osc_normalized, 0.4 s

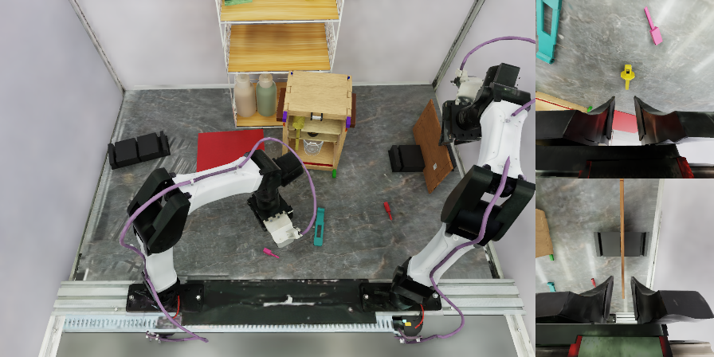R 371 -449 182, 47 1 -88, 1 -100 0, 34. L 220 39 65, -9 -9 -99, -48 88 -4, 35. Camera -189 12 955, 50 2 -87, 0 -100 -3

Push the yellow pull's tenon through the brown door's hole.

[0.000, 0.000, 0.000, 0.000, 0.000, 0.000, 0.18, 0.001, -0.002, 0.002, 0.006, 0.009, -0.003, 0.13]
